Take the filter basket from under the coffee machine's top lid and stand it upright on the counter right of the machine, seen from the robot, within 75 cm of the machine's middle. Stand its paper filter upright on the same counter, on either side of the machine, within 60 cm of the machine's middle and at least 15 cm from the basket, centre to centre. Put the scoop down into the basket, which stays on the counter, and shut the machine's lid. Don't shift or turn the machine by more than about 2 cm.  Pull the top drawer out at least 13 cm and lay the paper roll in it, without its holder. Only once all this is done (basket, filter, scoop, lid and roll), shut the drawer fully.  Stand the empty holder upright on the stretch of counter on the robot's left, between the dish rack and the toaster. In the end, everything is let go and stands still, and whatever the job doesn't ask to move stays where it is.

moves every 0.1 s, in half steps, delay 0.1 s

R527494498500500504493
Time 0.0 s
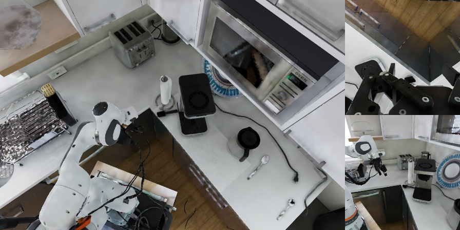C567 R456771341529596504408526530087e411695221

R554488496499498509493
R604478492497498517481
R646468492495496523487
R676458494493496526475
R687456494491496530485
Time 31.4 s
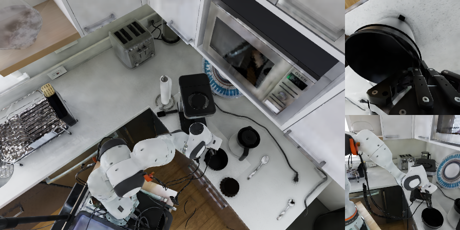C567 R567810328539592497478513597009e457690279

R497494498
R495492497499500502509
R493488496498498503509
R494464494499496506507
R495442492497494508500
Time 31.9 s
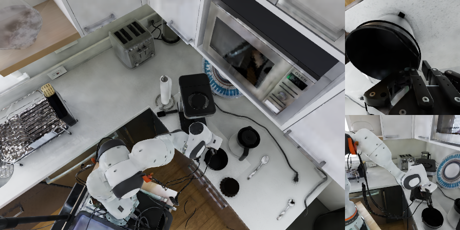C567 R567807329540592498477512596018e456689278

R512440477499490513500
R528446463499486516500
R563472429499480521507
R594498403497476524507
R617516384497472527511
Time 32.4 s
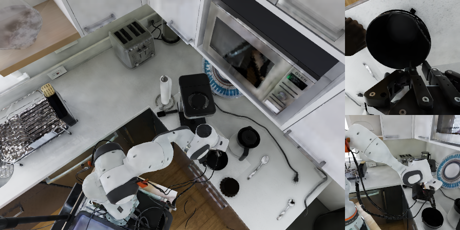C567 R571798322534594501467511594022e454688274

R633530380496470528505
R640538385496468528509
R646544391498466529505
R634554409499468528508
R624562426501472524500
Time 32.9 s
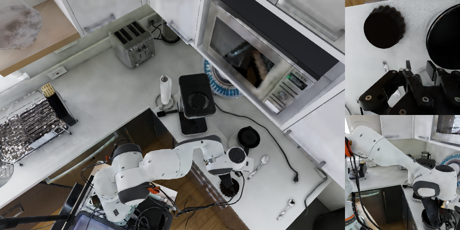C567 R590799295518598503449507586035e467694274

R599574455503480518500
R576582477503486514500
R553592495504490512500
R535596505506494509500
R525602509506496506500
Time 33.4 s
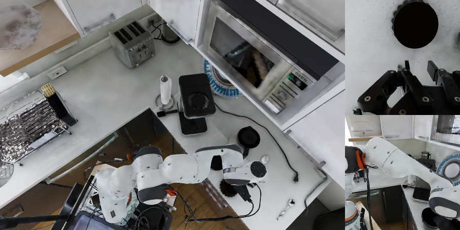C567 R603809284509600502439504579039e483705275

R521604508507498504500
R521600508506500501500
R521594508507502500500
R520570505507502500500
R519548507507502500500
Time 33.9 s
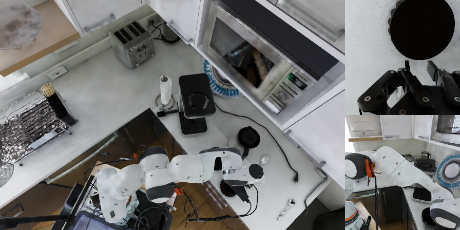C567 R603824284506600502438502578039e489711277

R519528507508502498500
R521518508508502498500
R518516509508502498500
R516518508507502500500
R516518505
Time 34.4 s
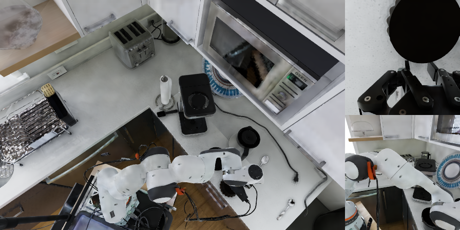C567 R603827285506600503438502578039e490712277

R512516503
R511512502
R505506503
hold
R499496502
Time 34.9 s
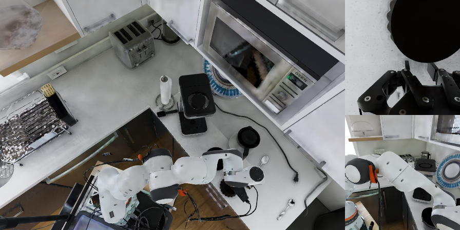C567 R605829285506600505439500579039e492715276

R497494501
R496496500
R494498499
R494498499
R494498499
R494498499
R494498499
R494498499
R494498499
R494498499
R494498499
R494498499
R494498499
R496496500
R496496500
R498496499
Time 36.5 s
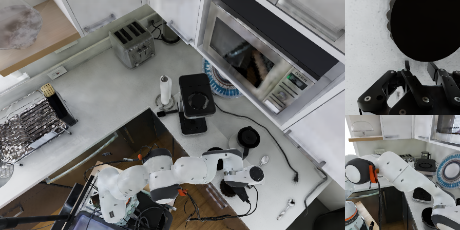C567 R605829285506600505438500579039e492715276

hold
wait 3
R490500494
R481500488
R476498482
R474496481
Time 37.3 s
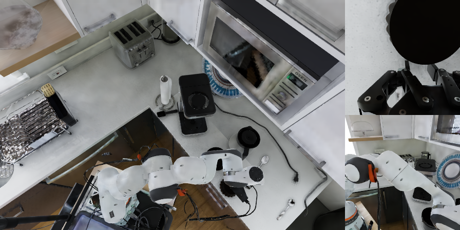C567 R604829284506600505439500579039e492713276

R477496481
R478496482
R479498480
R479498480500498496500
R479500480500498496500
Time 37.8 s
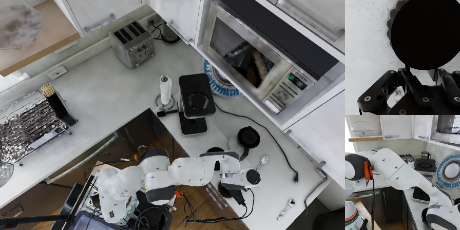C567 R599829281504600505439499580039e489710275

R481498481501498494500
R482498479501498494500
R482498479500498496500
R488496485
R496496491
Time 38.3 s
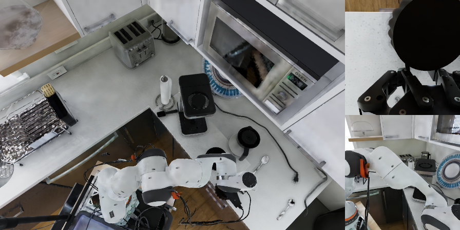C567 R594829278505600504440499580039e486707274

R503496495501496494500
R508498498501496494500
R509500496501498494500
R508500498
R506500499
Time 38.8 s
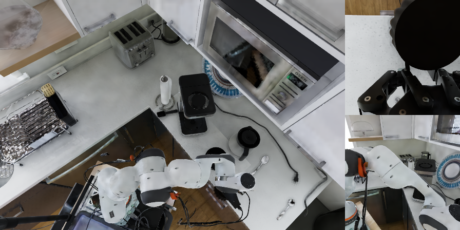C567 R594829277506600504439500579039e485706273

R503500502
R502498504
R500500504
R501500503
hold
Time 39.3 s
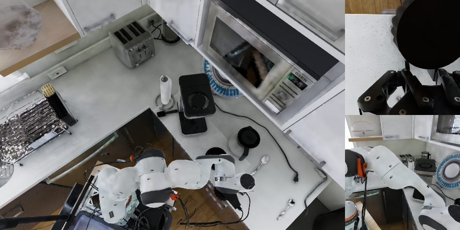C567 R594828277507600505439501579039e485706273

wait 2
R502472504
R504444505
R506408506
R505384508
R495386497506506506500
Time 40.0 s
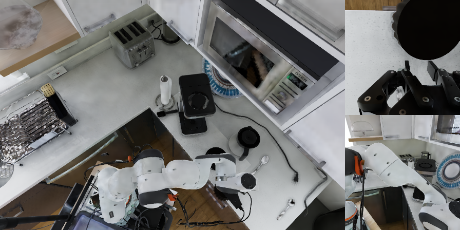C567 R595822278509599507438500579039e483703272

R484398483513512506500
R464432463531524507509
R448458451548534511509
R431478441559538511514
R424484441565540510506
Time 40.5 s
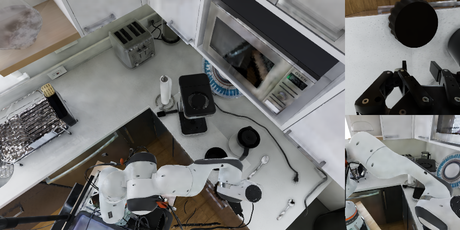C567 R593806274510597523448485584049e475697266

R421482446566540508511
R420478455566540508505
R422474459567540506511
R424472460567540506506
R428476460570540506511
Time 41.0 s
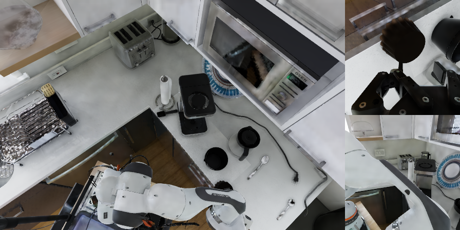C567 R580803262518580558473448581062e469693256

R433482460570540506507
R448504470568540505506
R462524478568540505500
R478548491568540505500
R490568494568538507500
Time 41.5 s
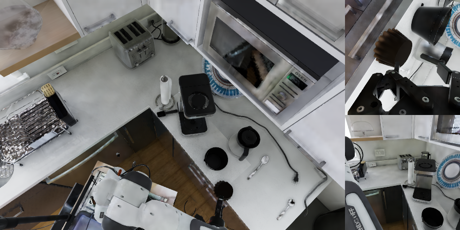C567 R570802255537549579494417555072e467692249

R497582493568538507500
R500586488567538506500
R507582493556530504500
R512574496544522501500
R521566504528510501500
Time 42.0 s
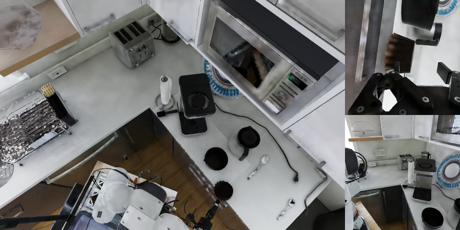C567 R567815254557518580506402518072e478701241

R527560510516504501500
R528540508509498501500
R526522504507496500500
R520510498504496500500
R515506495
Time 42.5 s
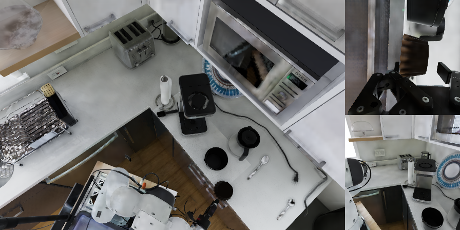C567 R569824256561512578507401510072e485709238

R512506496
R512506496
R509506496
R507508497
R501506498
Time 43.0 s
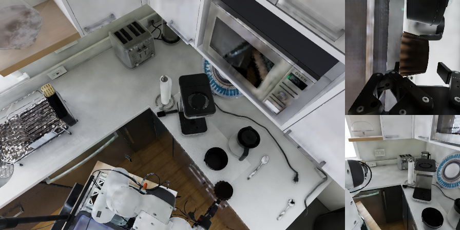C567 R570824255561511579506401510072e486710237

hold
hold
hold
R498496503
R497498505
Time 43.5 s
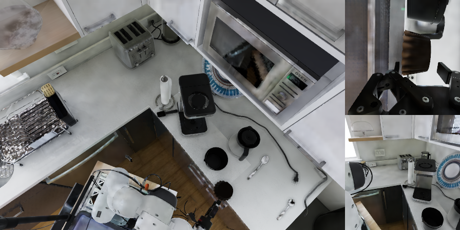C567 R571825255560510579507401508072e487711237

R497498505
R497498505
R496498502
R497496501
R498496499
